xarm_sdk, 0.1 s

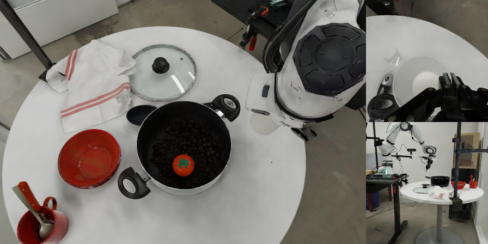R 465 191 170, -39 0 -92, 25 96 -11, 6. Camera 819 209 663, -31 -33 -89, -73 69 0
arm.set_servo_cartesian([464.6, 191.2, 170.2, -173.2, -21.9, 162.9])
arm.set_gripper_position(60)

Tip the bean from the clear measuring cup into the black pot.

arm.set_servo_cartesian([452.8, 206.6, 134.4, -173.3, -30.3, 165.7])
arm.set_gripper_position(0)
